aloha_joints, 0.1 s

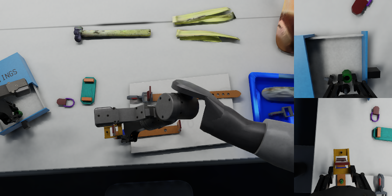R joints 81 27 -93 -91 48 39 39, 401 74 121, -2 57 -82, 100 6 2, 36. L joints -92 54 120 -59 -38 22 -61, 492 428 35, 8 -15 -99, -89 -46 0, 20. Camera 279 3 850, 28 -2 -96, -6 -100 0
[-1.608, 0.949, 2.096, -1.028, -0.670, 0.384, -1.056, 0.28, 1.407, 0.480, -1.620, -1.584, 0.845, 0.689, 0.679, 0.50]

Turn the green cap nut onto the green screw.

[-1.608, 0.949, 2.096, -1.028, -0.670, 0.384, -1.056, 0.13, 1.355, 0.460, -1.649, -1.551, 0.823, 0.650, 0.651, 0.34]
